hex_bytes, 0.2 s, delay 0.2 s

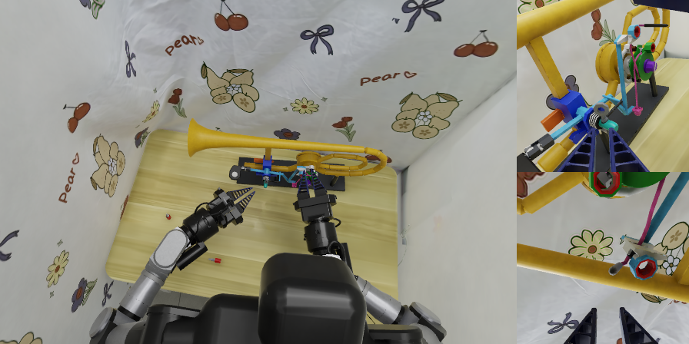R 164 1001 451, -10 -2 100, -94 34 -9, 20. L -6 1072 419, 78 9 62, 58 26 -77, 13. Camera 1292, 1 91 41, 100 -1 0

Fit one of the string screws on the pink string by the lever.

7FD800713800800800CD97208756ED6F76EE83BDFD
